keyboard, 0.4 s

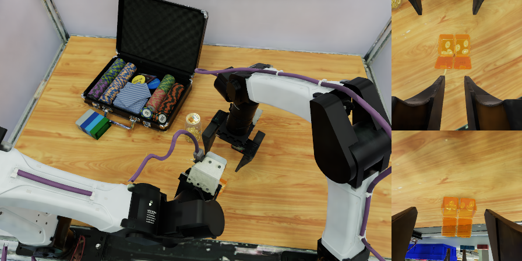R 78 670 353, -13 98 -13, 87 5 -49, 85. L 22 628 236, 43 55 72, 86 0 -52, 25. Camera 719, 0 84 55, 100 0 0

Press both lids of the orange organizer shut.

L> x1
